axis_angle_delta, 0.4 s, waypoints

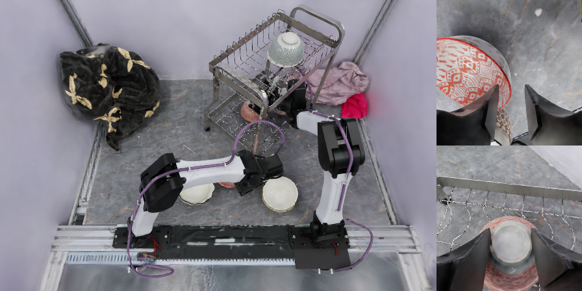R 515 -110 124, 57 79 -24, 81 -58 -1, 50. L 176 -35 62, 31 -2 -95, -84 -48 -27, 31. Camera -170 9 954, 50 3 -87, 1 -100 -3

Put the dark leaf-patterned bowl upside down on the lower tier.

right position: -0.3 0.3 -0.2; rotation: 0.45 0.39 0.81 0.8; gripper: 1.0
left position: 0.1 0.0 0.1; rotation: 0.70 0.14 0.70 0.8; gripper: 3.2
